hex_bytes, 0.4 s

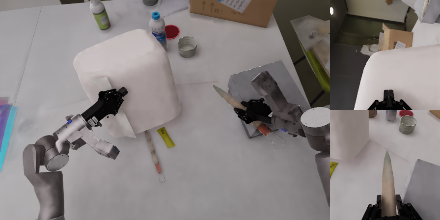R 185 701 348, -49 66 56, 75 0 66, 26. L -172 591 362, 73 1 68, 11 98 -13, 0. Camera 854, -8 89 44, 100 9 0

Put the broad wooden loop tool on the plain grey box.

86AA4E8077D57F281DFFF800800800800800800FFF
